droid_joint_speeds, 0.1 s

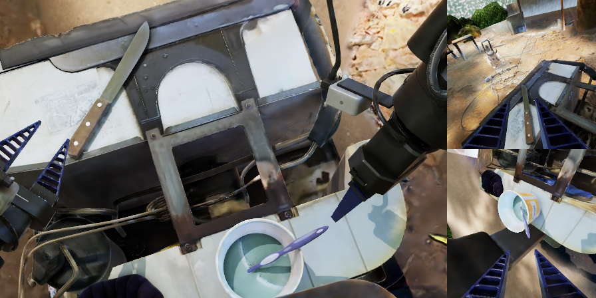R joints -60 -85 43 -112 -132 83 -74, 244 -161 187, -27 58 -77, 31 -71 -64, 39. L joints 4 84 -9 -131 3 1 38, 420 168 208, 72 -67 -20, -70 -67 -25, 40. Camera 138 22 1011, 25 -7 -96, -26 -97 0

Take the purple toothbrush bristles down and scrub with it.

[0.03, 0.01, 0.02, -0.06, 0.01, -0.04, 0.01, 0.61, 0.00, 0.00, 0.00, 0.00, 0.00, 0.00, 0.00, 0.62]
